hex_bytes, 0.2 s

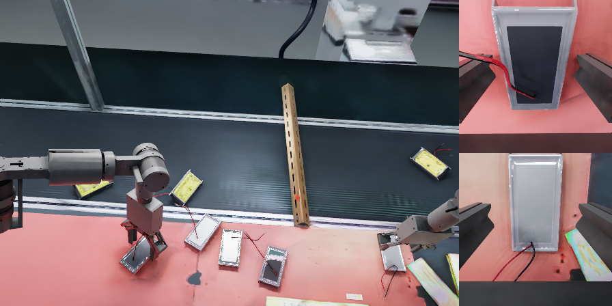R 484 944 451, 0 98 19, 100 1 -6, 72. L -228 979 458, -15 97 -21, 81 -1 -59, 72. Camera 998, 1 77 64, 100 -2 0

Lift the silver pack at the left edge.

80080080080080080000180D7FE8228008008000A0
